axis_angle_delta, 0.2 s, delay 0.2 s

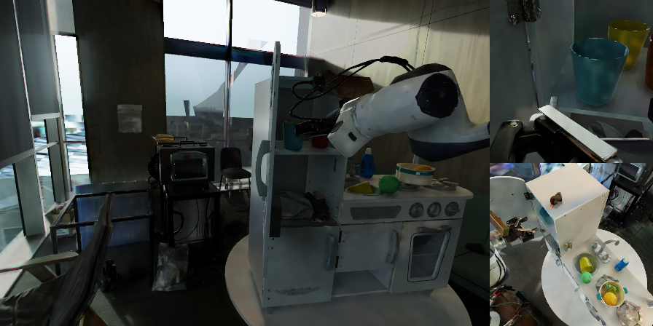R 615 31 220, 96 -8 -27, -8 -100 0, 89. Camera 53 493 282, 88 -42 -21, -42 -91 3

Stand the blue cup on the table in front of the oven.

position: 2.5 -0.7 -0.3; rotation: -0.97 -0.11 -0.21 0.2
